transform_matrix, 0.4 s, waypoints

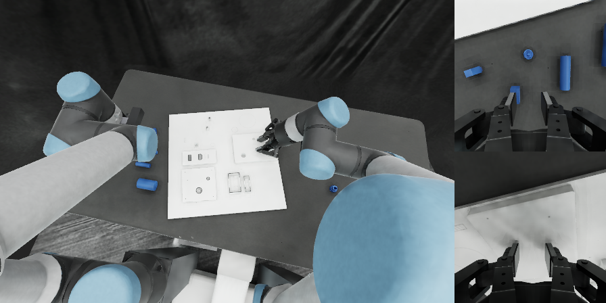R 476 -33 42, 0 50 -87, -100 0 0, 30. L 395 388 61, -1 -7 -100, -100 0 1, 29. Camera 143 26 758, 37 7 -93, 18 -98 0
right matrix: 0.002 -1.000 0.001 0.476 -0.867 -0.001 0.498 -0.033 -0.498 -0.002 -0.867 0.042; gripper: 0.030
left matrix: 0.006 -1.000 -0.013 0.395 -0.997 -0.005 -0.073 0.388 0.073 0.013 -0.997 0.061; gripper: 0.029

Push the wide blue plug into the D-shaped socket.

right matrix: 0.002 -1.000 -0.001 0.476 -0.867 -0.002 0.498 -0.033 -0.498 0.000 -0.867 0.042
left matrix: 0.005 -1.000 -0.004 0.413 -1.000 -0.005 -0.004 0.387 0.004 0.004 -1.000 0.058
